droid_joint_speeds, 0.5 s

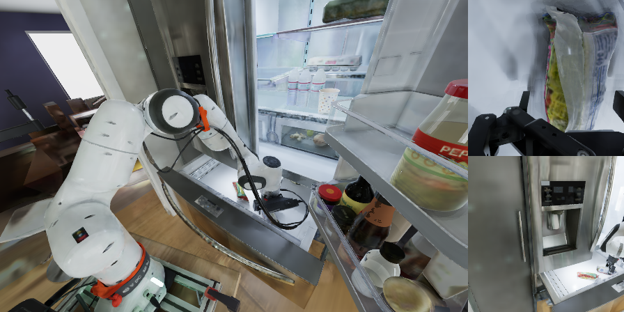R joints -17 43 -17 -117 46 155 -103, 460 -343 -184, 9 6 -99, -52 85 0, 88. Camera -74 -431 535, 76 34 -56, 34 -93 -10

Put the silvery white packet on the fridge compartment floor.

[0.01, 0.00, -0.01, 0.00, 0.01, 0.00, -0.01, 0.00]
